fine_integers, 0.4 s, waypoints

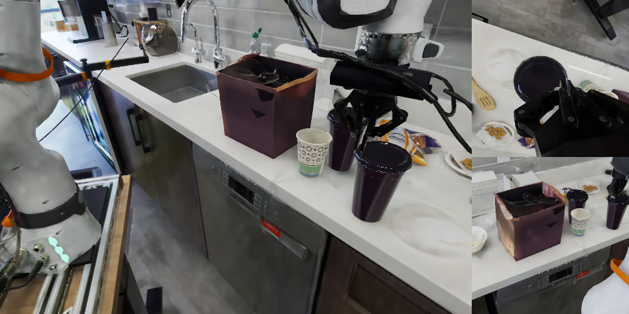R 643 -107 171, -2 1 -100, -70 71 2, 8. Camera 300 -537 478, 16 82 -55, 97 -22 -4
64258,-10687,17129,11860,-28929,-230,834

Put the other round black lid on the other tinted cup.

64562,-10684,16529,11914,-29060,-83,0
